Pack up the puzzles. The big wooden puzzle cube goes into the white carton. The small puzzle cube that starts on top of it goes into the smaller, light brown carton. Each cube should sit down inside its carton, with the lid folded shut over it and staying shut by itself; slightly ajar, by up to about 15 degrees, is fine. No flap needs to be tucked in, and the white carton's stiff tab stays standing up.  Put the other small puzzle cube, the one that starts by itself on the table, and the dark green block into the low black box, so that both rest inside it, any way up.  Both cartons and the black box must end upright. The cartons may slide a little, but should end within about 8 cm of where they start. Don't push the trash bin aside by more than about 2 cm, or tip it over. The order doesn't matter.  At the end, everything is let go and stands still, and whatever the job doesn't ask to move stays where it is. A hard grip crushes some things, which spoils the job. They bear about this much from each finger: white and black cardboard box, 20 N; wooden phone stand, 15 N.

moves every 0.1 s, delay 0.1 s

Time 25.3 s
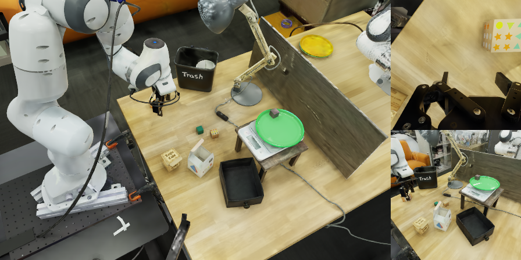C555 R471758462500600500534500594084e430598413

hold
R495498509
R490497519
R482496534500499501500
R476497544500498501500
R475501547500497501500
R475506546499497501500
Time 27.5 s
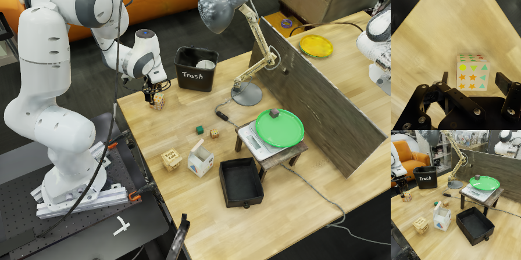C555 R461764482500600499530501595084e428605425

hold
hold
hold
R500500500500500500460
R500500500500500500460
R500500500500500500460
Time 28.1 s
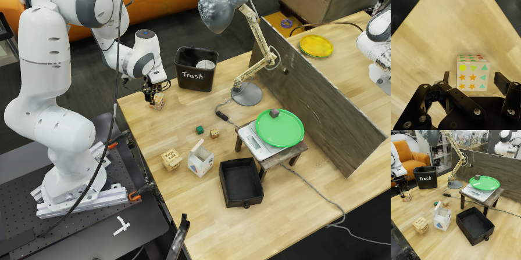C555 R461764482500600499531501595071e428606425

R500500500500500500460
R500500500500499500460
R500500500500499500460
R500500500500499500460
R500500500500499500460
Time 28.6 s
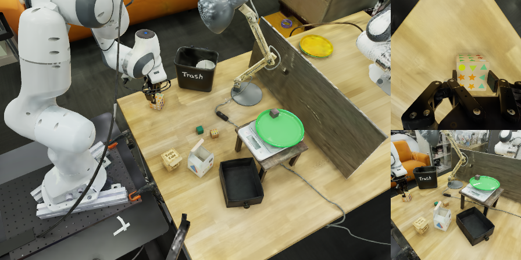C555 R461764482500600500531500595055e428605425

hold
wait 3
R500489499
R501478498
R510469489
R518461477
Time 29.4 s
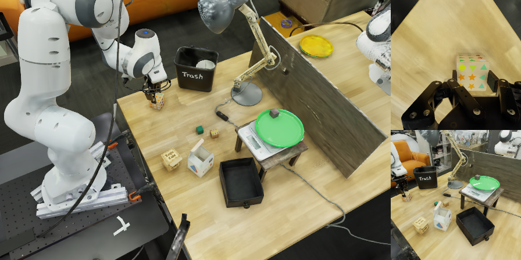C555 R461762483500600501530499595055e428604422

R531455457
R541452442
R547451432498503501490
R548451427498505501490
R547452427499507501490
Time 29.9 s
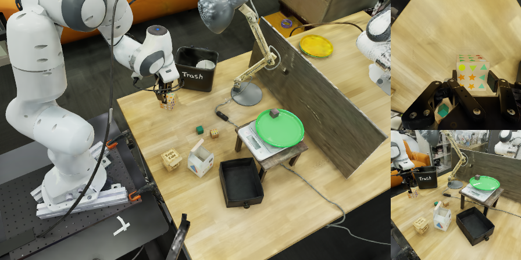C555 R479749467501600501533499594055e429597410

R545454428499508501490
R545455429499509501490
R545456429499510501490
R545458430499511501490
R545459430499512501490
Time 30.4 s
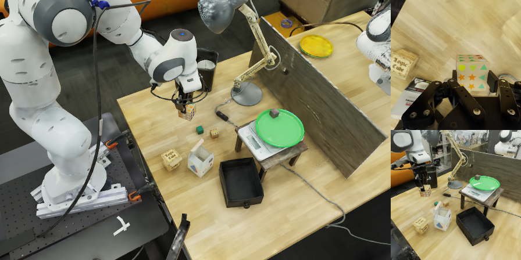C555 R500735442501600501546498589055e428591395

R545460431498513501490
R547460432498513502490
R546464433498512502490
R545467434498510502490
R534479440498508501490
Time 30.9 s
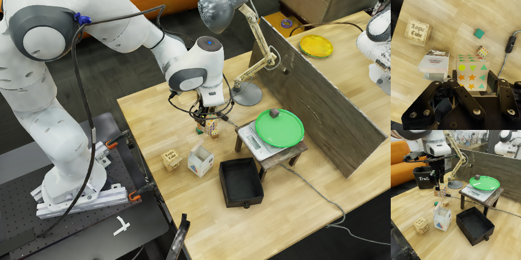C555 R519723417501600501560498580055e428589385

R523489447498507502490
R505508458498505502490
R492522467498505502490
R485531476499504502490
R483534482499504501490
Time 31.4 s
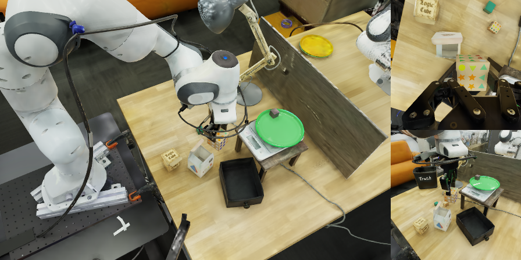C555 R523725402500600500566500575055e430589383

R487524487
R493513491
R498503494
R500498496
R500497496
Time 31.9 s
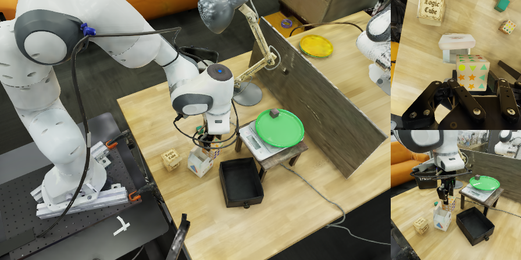C555 R520732400499600499567502574055e433590385

R500497496
R499497497
R499497498
R498498499
R498498500
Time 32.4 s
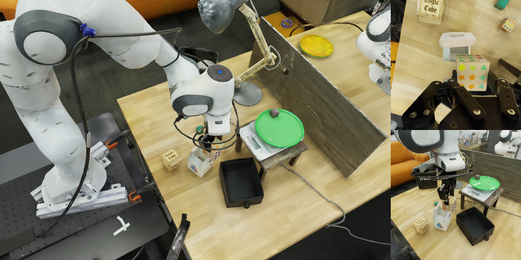C555 R520732399500600499568501573055e432590385

R498498500
R498498501
R499499500
hold
hold
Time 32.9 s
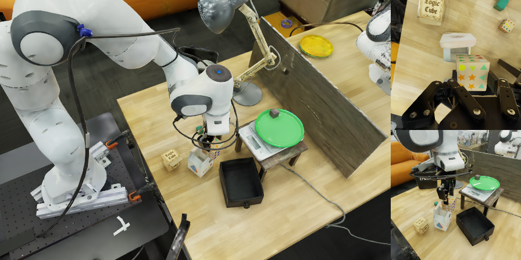C555 R520731399500600500568500573055e432589384

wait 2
R495502507500499500490
R488504514
R484506520
R481507525500498500490
R483510523
R485512519
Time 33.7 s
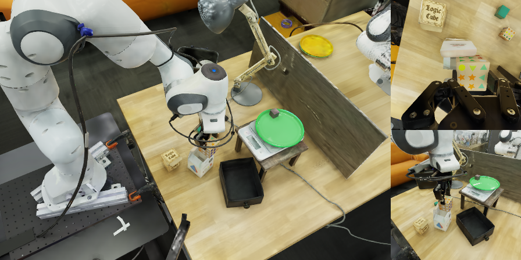C555 R515733404499600500565500576055e431589385

R486513508
R487513499500503500490
R488513492500503500490
R489512489500503500490
R492514487
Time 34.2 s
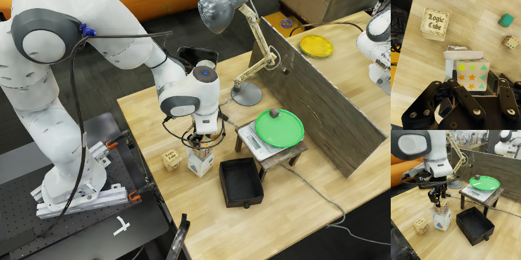C555 R510737404500600500566500575055e431589385

R494515488
R499519492
R503524496
R504530499
R504535500
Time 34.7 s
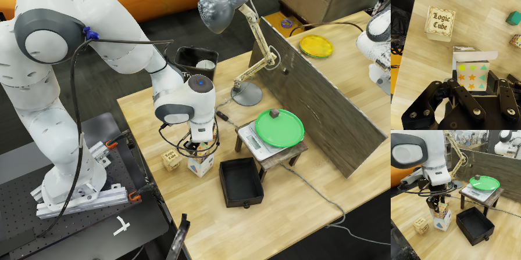C555 R508743400500600502567499574055e433591387

R504535501
R504535501
R504530501
R504526502
R505519502
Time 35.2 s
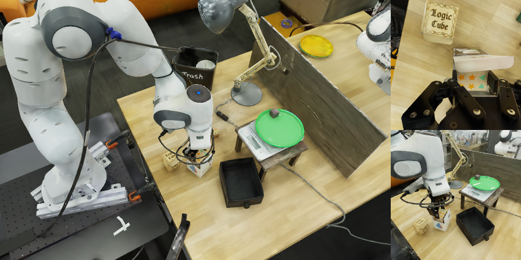C555 R507752400500600501567499574055e440594392

R506513503
R506508504
R506506504
R505505504
R505506504
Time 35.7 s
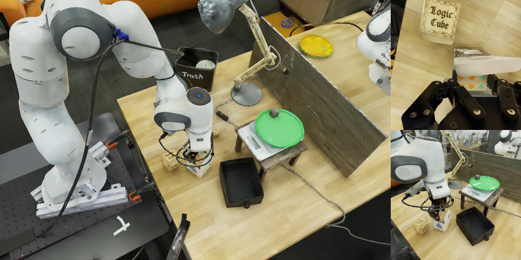C555 R507754400500600500567500574055e443596394

R504506503
R503505502
R502503501
hold
hold
